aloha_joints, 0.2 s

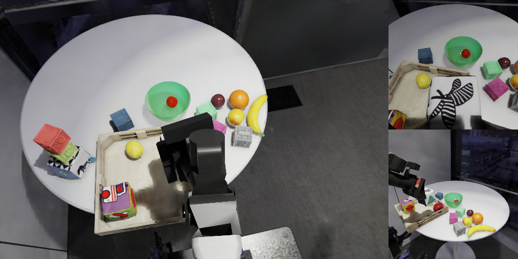R joints -11 77 72 -31 -15 -10, 381 -34 207, 81 11 -57, 13 -99 -2, 71. Camera 150 1 766, 47 -12 -88, -25 -97 0
[-0.187, 1.352, 1.256, -0.538, -0.265, -0.169, 0.95]

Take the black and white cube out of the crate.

[-0.294, 1.405, 1.359, -0.546, -0.344, -0.224, 0.92]
